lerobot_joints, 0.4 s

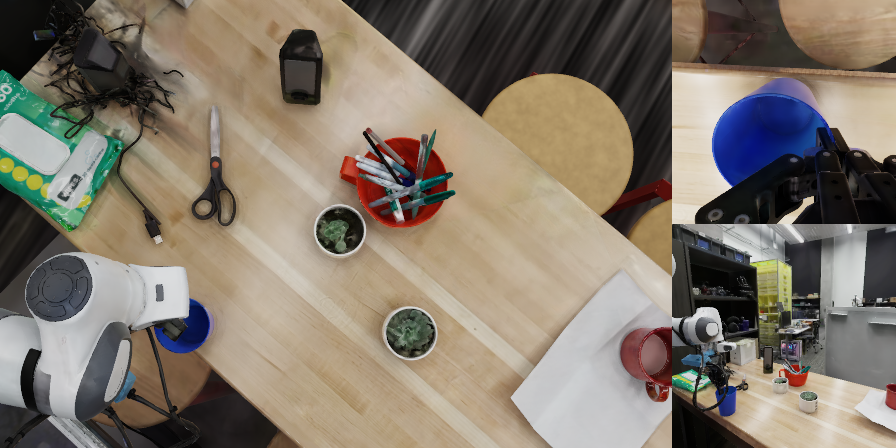R joints 0 -14 28 -159 0 145 28, 337 150 81, 0 -11 -99, 1 99 -11, 4. Camera 498 -44 1159, 9 7 -99, 63 -78 0
{"j1.pos": 0.3, "j2.pos": -13.7, "j3.pos": 27.7, "j4.pos": -159.1, "j5.pos": -0.1, "j6.pos": 145.2, "j7.pos": 27.7, "grip.pos": 5}

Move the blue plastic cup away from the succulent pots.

{"j1.pos": 2.8, "j2.pos": -21.4, "j3.pos": 25.3, "j4.pos": -157.0, "j5.pos": 3.7, "j6.pos": 135.8, "j7.pos": 24.2, "grip.pos": 0}
